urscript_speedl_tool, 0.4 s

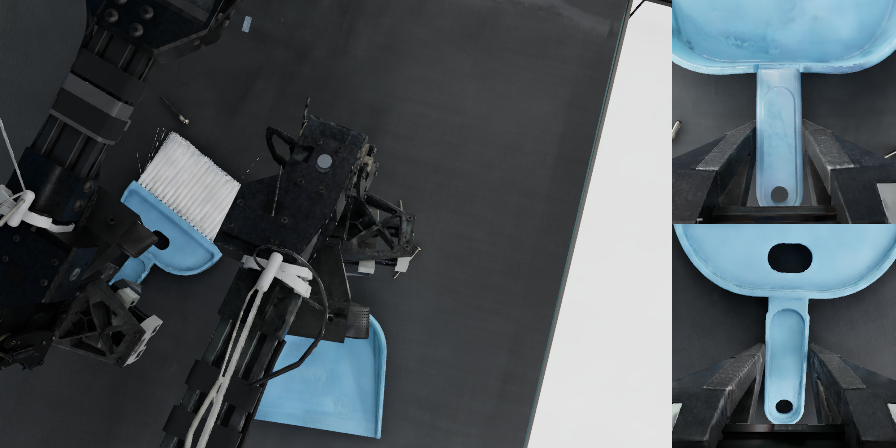R -227 672 33, 17 96 24, 80 0 -60, 24. L -16 652 48, -5 94 -34, -99 0 15, 23. Camera 693, -1 99 14, 100 1 0

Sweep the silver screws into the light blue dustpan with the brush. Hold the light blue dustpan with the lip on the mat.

speedl(in_tool([0.002, -0.002, 0.000, 0.01, 0.00, 0.00]), a=5) # right
rq_move(255) # right
speedl(in_tool([-0.001, -0.002, 0.001, 0.00, 0.00, 0.00]), a=5) # left
rq_move(255) # left
